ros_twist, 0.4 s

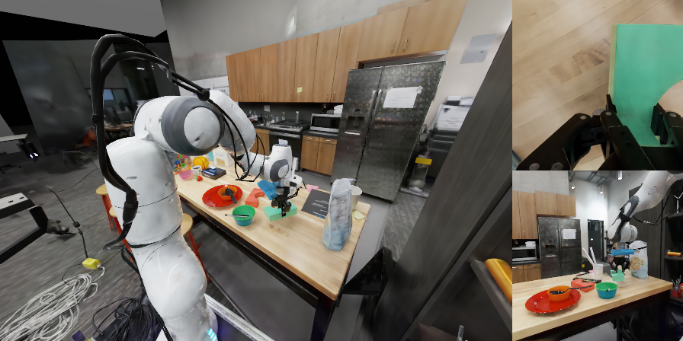R 495 -114 71, -3 -1 -100, 68 74 -3, 35. Camera -127 -332 614, 79 44 -43, 46 -88 -6

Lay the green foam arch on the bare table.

twist: {linear: {x: -0.047, y: -0.062, z: -0.088}, angular: {x: 0.01, y: 0.01, z: 0.01}}
gripper: {position: 0.000}
